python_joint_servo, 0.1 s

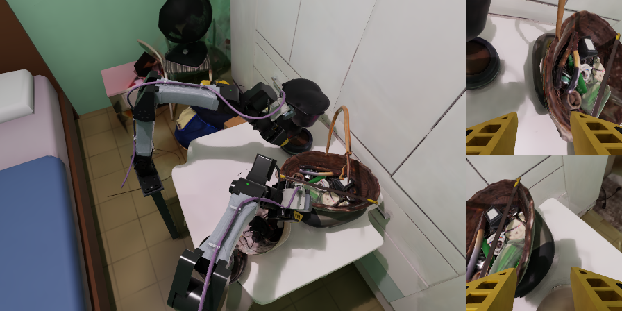R joints 39 93 76 -40 48 68, 375 -163 218, 75 -35 -55, -56 -78 -27, 44. L joints -25 106 95 -31 6 -23, 466 76 228, 63 -41 -66, -22 -91 35, 44. Camera 43 -401 959, 26 53 -81, 90 -44 0
right.servo_j([0.680, 1.616, 1.325, -0.701, 0.845, 1.181])
right.gripper.move(0.044)
left.servo_j([-0.439, 1.847, 1.658, -0.539, 0.103, -0.395])
left.gripper.move(0.044)

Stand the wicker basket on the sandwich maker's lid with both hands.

finish()
